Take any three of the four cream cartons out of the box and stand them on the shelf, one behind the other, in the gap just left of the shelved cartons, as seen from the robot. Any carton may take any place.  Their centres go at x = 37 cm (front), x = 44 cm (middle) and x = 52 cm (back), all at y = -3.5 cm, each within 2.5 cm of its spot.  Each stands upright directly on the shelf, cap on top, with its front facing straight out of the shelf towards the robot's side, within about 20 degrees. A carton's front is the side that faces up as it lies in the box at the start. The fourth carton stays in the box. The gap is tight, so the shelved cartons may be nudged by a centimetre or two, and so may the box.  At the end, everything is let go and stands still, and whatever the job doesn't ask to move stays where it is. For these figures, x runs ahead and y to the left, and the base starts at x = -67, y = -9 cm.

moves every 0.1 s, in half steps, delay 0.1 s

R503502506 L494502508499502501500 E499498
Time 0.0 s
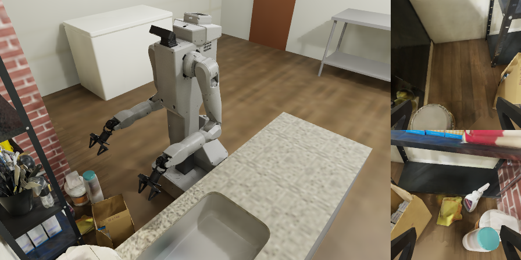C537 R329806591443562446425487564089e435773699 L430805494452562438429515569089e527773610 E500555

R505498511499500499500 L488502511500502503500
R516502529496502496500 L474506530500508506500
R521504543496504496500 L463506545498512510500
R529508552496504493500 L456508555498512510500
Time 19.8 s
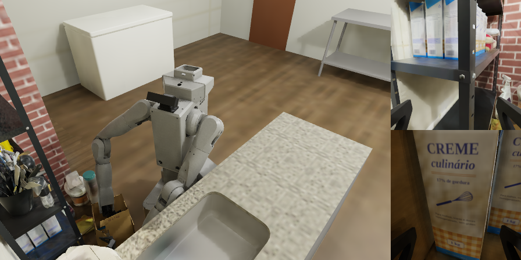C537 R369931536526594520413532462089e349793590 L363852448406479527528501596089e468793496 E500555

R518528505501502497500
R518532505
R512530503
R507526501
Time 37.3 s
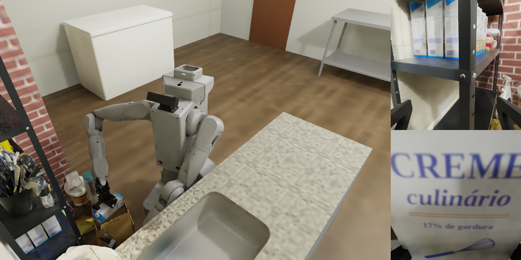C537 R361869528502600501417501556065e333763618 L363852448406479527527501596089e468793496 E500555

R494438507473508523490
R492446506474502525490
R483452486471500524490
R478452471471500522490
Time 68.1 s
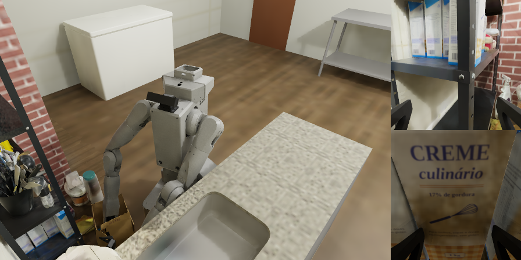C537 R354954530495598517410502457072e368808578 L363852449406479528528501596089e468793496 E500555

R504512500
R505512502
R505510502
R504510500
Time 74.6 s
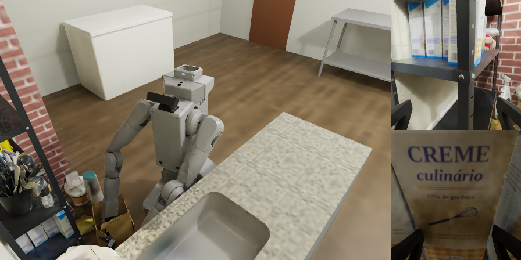C537 R354954530499598518410507458072e369809576 L362852449406479528528501596089e468793496 E500555

R479502497497498508500
R480502496497498508500
R480502494496498506500
R480502494496498506500
R482500495497498508500
R485498496497498508500
R492494497496498506500
R497492499495498504500
R501492506
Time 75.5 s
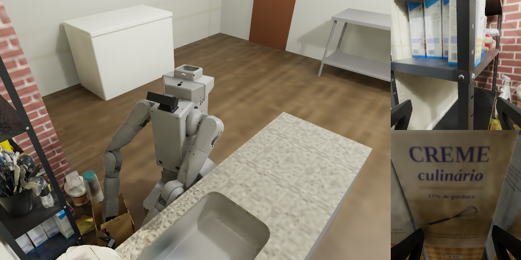C537 R354953530495599516410503456072e368808578 L362852449406479528528501596089e468793496 E500555

R504494509
R503498505
R500500504501500502506
R501500502501500502506
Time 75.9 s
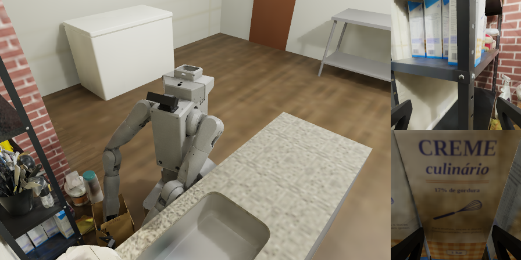C537 R355953531494598516410502456073e366807580 L362852449406479528528501596089e468793496 E500555

R501500502
R496500502
R495500503
R493500503
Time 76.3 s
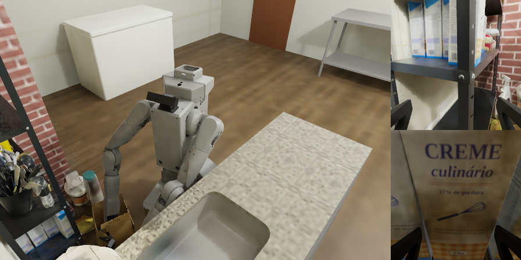C537 R356952531494598516411502455077e366807580 L362852449406479528528501596089e468793496 E500555

R494500501
R496500500
hold
hold
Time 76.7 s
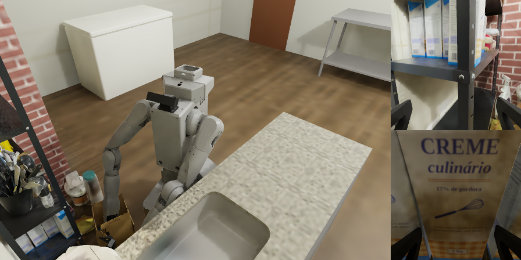C537 R355952531494598517410502456077e366807580 L362852449406479528528501596089e468793496 E500555

hold
R500504500
R501508497
R503514497
R500518500
R507516497
R508514494
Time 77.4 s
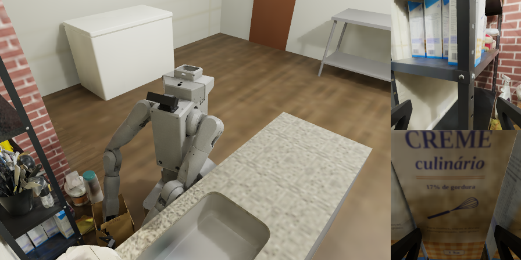C537 R354954532494598517410502457077e368808579 L362852449406479528528501596089e468793496 E500555

R505512496
R505510496
R505506496
R505504497
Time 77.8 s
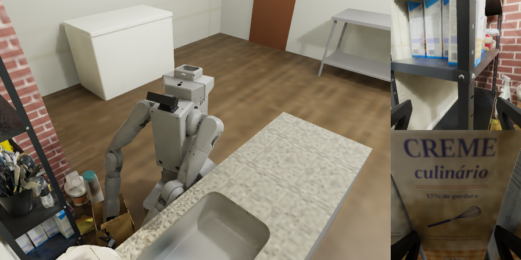C537 R354955531494598517410502457078e370809577 L362852449406479528528501596089e468793496 E500555

R504504498
R504504498
R504504498
R504504498
R504504498
R504504498
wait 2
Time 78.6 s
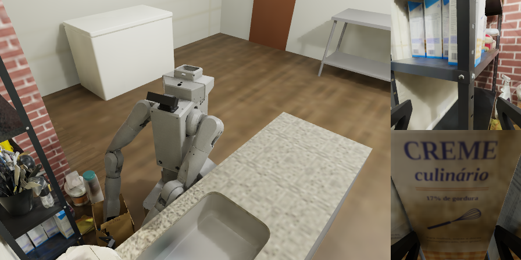C537 R354955531494598517410502457078e370809577 L362852449406479528528501596089e468793496 E500555

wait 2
R498506501
R497508499
R495516498
R492522497
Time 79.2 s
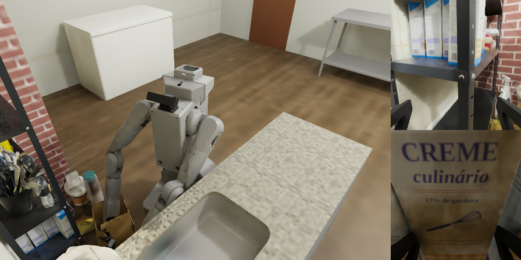C537 R354956531495598517410503457078e372810576 L362852449406479528528501596089e468793496 E500555

R489524496499500503494
R488524497499500503494
R486520498499500503495
R482514495498498505500
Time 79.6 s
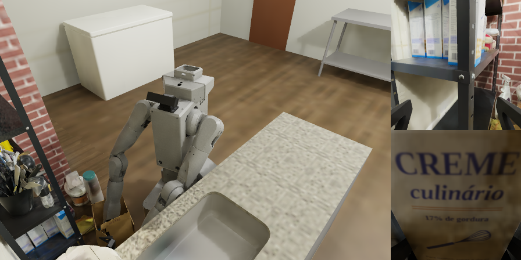C537 R354961530498598518409506458073e379813571 L362852449406479528528501596089e468793496 E500555

R484508499499498507477
R484504499499498507478
R486502498498498505483
R484502499496498506486
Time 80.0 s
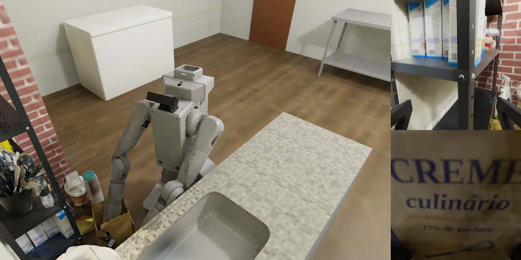C537 R354961530497598518409505458065e382814569 L362852449406479528528501596089e468793496 E500555

R484502499496498506486
R482502499498498505486
R481502498498498505490
R479498497498498505490
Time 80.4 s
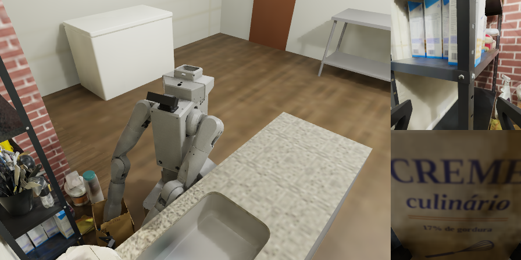C537 R354961530497598518409505458065e382814569 L362852449406479528528501596089e468793496 E500555

R475490494498498505490
R472482491496498506490
R470468492
R466452494
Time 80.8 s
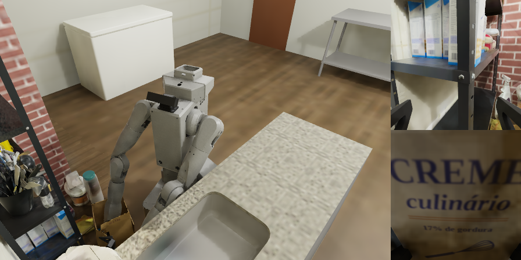C537 R355960530495599516411503455065e377812572 L363852449406479528528501596089e468793496 E500555

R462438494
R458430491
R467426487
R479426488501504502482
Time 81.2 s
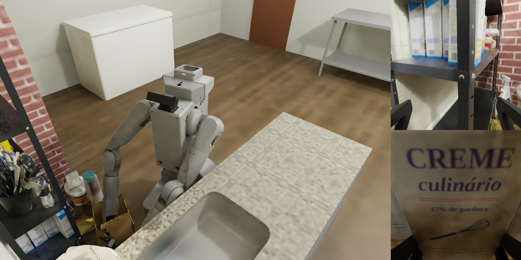C537 R352949529495598517410503456057e364805580 L363852449406479528528501596089e468793496 E500555

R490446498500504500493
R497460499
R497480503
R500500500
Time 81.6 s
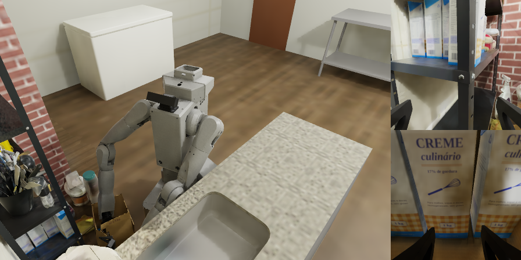C537 R351940528495599516410503457049e357800584 L363852449406479528528501596089e468793496 E500555

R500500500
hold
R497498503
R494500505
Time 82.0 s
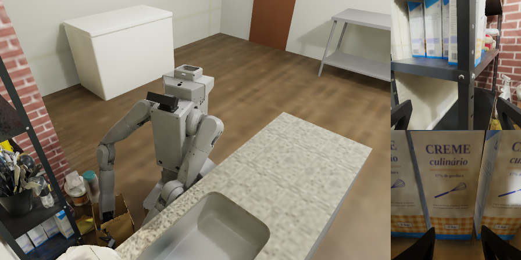C537 R353940527496599516410503457049e357800584 L363852449406479528528501596089e468793496 E500555

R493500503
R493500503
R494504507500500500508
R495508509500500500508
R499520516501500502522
